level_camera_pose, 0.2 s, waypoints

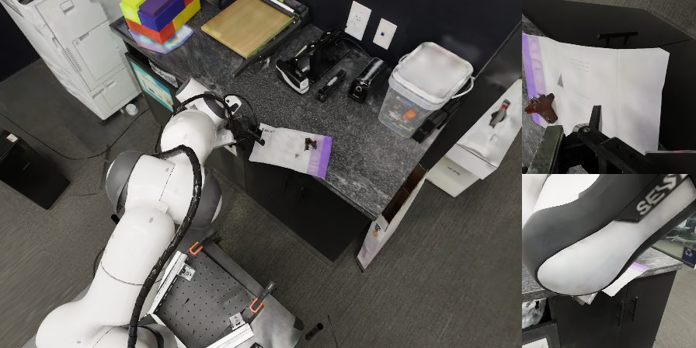R -23 1038 645, 62 77 -14, -76 63 16, 88. Camera 1060, 0 89 46, 100 0 0
R494760411562577486424563516088

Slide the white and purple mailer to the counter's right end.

R495763413561578486424563517088
